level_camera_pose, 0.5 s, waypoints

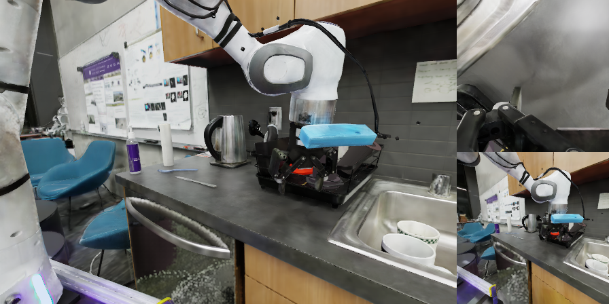R 160 196 490, -4 99 14, -99 -2 -16, 89. Camera 394, -1 19 98, 100 3 0
R540549372496599514401498484089

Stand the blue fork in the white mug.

R501539406501600498416500446088
